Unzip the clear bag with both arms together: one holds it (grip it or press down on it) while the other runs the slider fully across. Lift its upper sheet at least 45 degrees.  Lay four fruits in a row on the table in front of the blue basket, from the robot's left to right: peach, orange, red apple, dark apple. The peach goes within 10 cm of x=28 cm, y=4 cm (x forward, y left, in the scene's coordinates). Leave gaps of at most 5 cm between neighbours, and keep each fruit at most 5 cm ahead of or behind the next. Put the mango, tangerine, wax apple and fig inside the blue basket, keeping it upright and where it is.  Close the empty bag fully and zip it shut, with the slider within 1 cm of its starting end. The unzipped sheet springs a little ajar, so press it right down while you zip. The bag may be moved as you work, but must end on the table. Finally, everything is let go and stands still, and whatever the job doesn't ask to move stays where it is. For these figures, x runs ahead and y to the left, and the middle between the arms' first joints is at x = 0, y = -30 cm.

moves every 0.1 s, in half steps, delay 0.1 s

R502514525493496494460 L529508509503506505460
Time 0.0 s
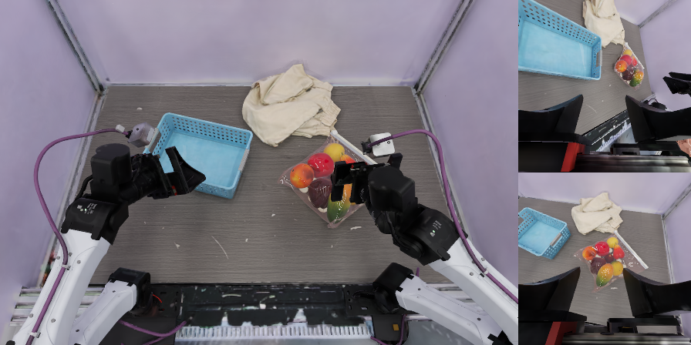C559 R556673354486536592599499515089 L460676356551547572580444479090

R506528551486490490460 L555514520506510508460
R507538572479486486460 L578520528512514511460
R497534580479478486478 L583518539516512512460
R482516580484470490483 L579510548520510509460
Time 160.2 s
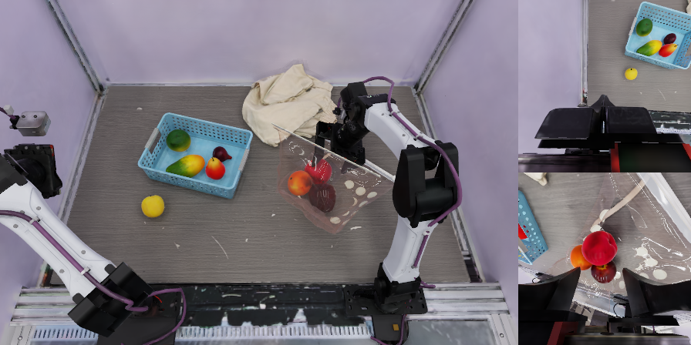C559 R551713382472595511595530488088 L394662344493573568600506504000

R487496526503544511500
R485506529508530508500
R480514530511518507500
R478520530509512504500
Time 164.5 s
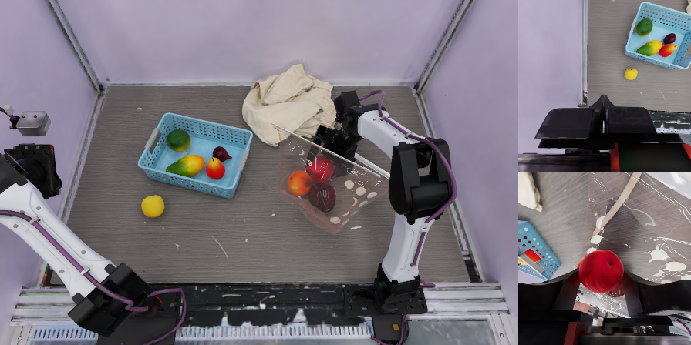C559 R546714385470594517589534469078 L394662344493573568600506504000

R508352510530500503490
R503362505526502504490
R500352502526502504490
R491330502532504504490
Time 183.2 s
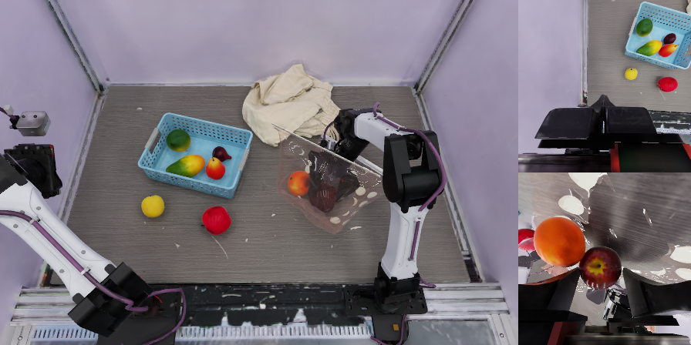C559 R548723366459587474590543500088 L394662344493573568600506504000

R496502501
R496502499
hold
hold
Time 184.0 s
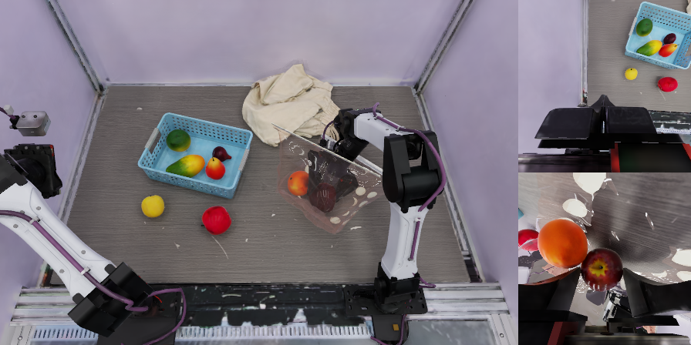C559 R547724367457587475590544500088 L394662344493573568600506504000

R500502498496500499470
R500502498498500500479
R500502498498500500484
R500502498498500500484
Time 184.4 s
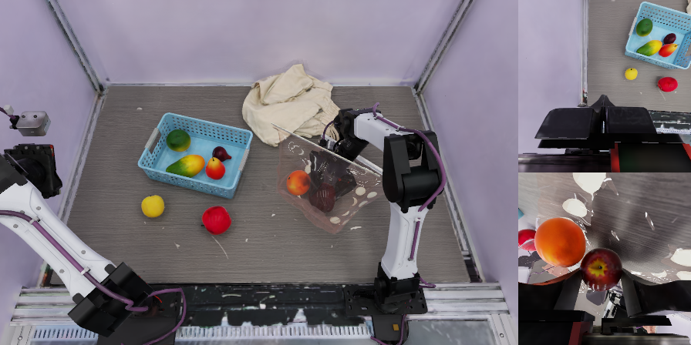C559 R547724367457587475590544500076 L394662344493573568600506504000

R500502498498500500484
hold
hold
hold
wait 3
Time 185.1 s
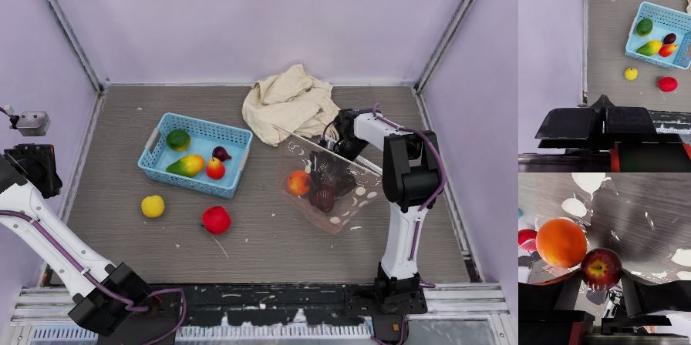C559 R547724366457587475590544499076 L394662344493573568600506504000

hold
hold
R505478503
R511454507
R518418517513502507490
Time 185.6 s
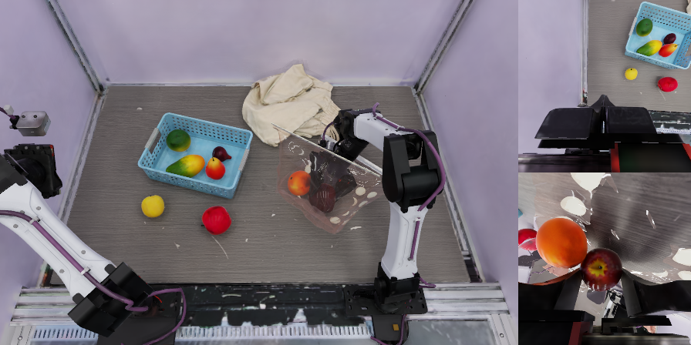C559 R547723366457587474590544499076 L394662344493573568600506504000

R524390527529504515490
R527362531542504523490
R529332540553506528490
R516362535546502522490
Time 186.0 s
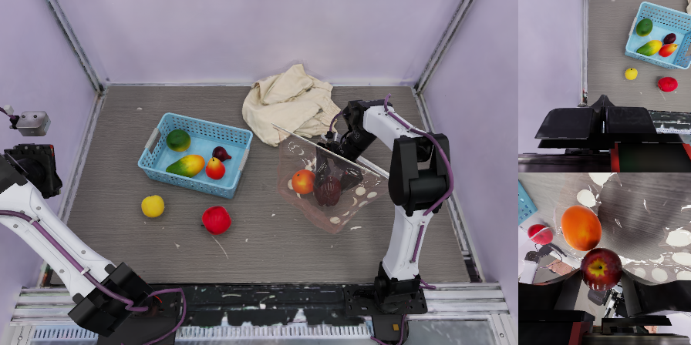C559 R551709369452586483587549500076 L394662344493573568600506504000

R510362533546500522490
R509364531542498521490
R509346537548500524490
R512324542556500524490
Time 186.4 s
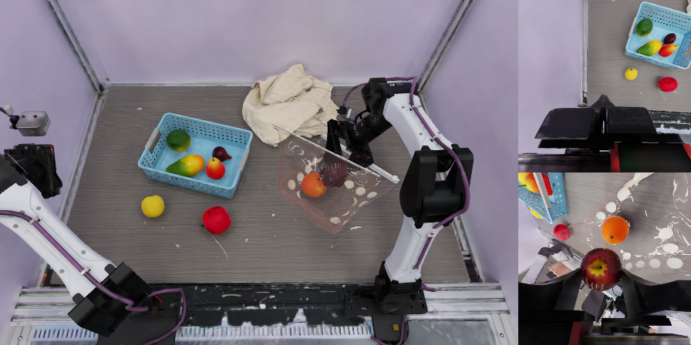C559 R552695374445583497583555506076 L394662344493573568600506504000

R508360525545500519490
R500358518545498517490
R494358515545496519490
R488338522553496519490
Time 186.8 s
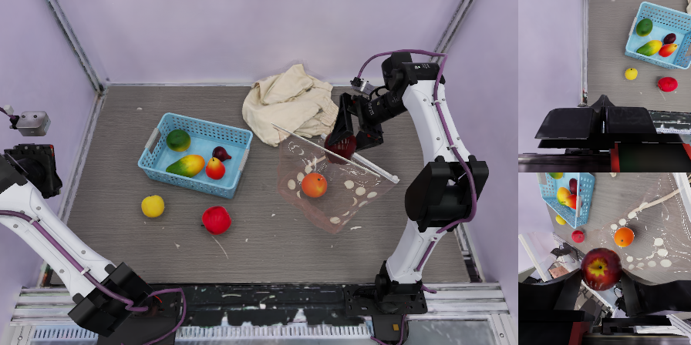C559 R553676378438578512579560515076 L394662344493573568600506504000

R484322525559496519490
R468326513560496515490
R455332505558494514490
R430352491556492508490
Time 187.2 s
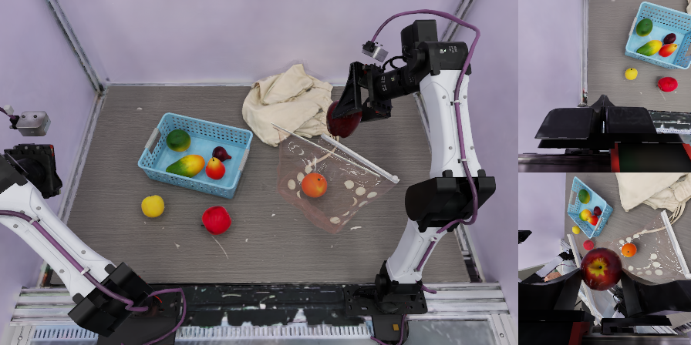C559 R551653383434568531575559532076 L394662344493573568600506504000

R410360480557490504490
R406396473550490496490
R417418475548494491490
R431428481548500487490
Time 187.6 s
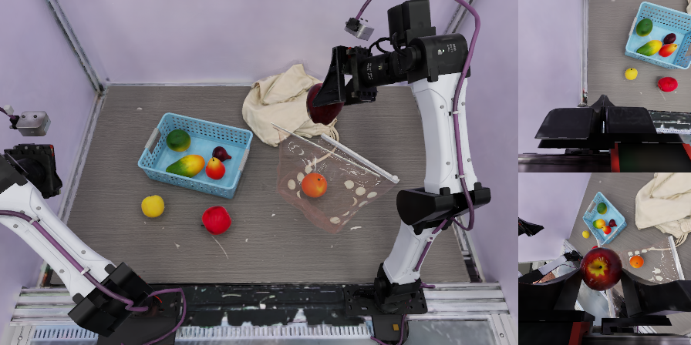C559 R534638377429561535569551551075 L394662344493573568600506504000

R460430494546506491490
R461434492548506491490
R457444489546504489490
R445450482547502485490
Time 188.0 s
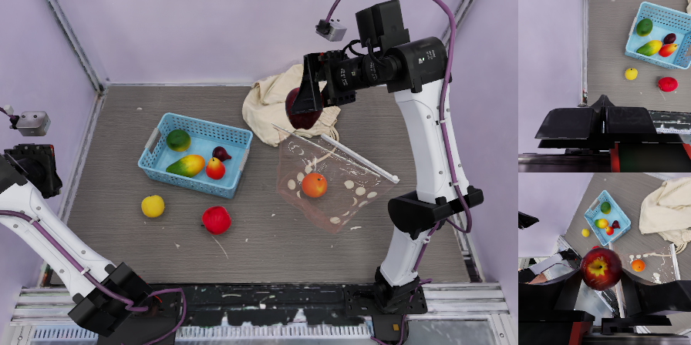C559 R525637373432563537570542558075 L394662344493573568600506504000

R454450485544502490490
R461456492542502490490
R462464497542504490490
R451474490541500485490
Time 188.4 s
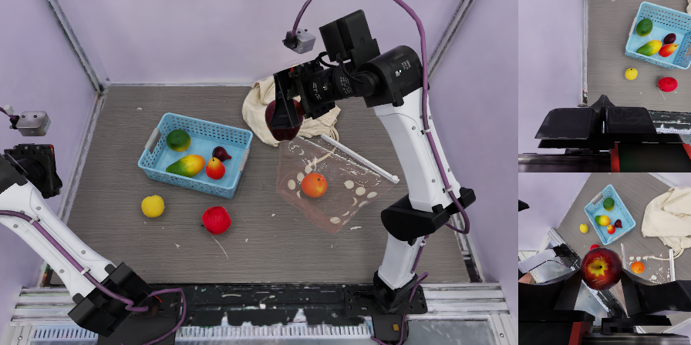C559 R515638366437568539570528566075 L394662344493573568600506504000

R456470495537500491490
R458486502534500488490
R460502511532500485490
R451518506530496479490
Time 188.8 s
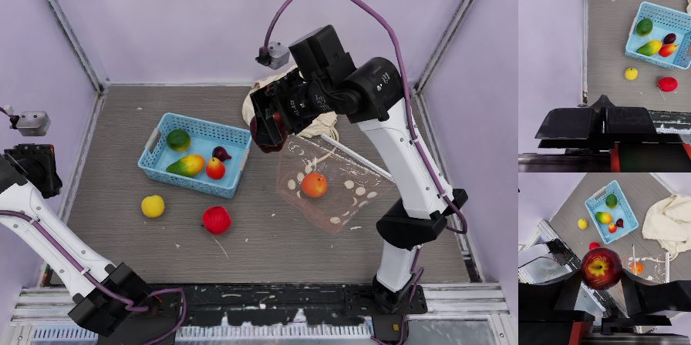C559 R507639360440570539567518572075 L394662344493573568600506504000

R443536498527490476490
R448546503527490476490
R459550506525490475490
R466550512526490478490
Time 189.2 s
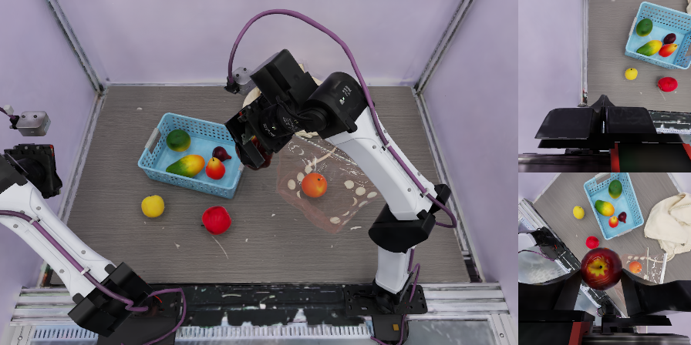C559 R499651353450580535562504579075 L394662344493573568600506504000

R466544514527488482490
R468554515525486483490
R474528520523490491490
R476528521522490495490
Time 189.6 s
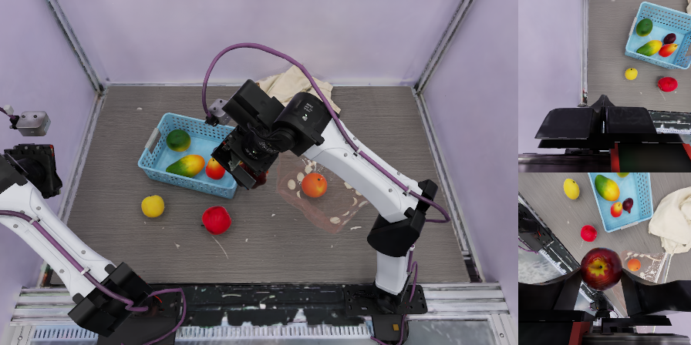C559 R496664350461587531554495584075 L394662344493573568600506504000

R478530521524488496490
R480554516521484489490
R484530515520486495490
R485522519521486499490
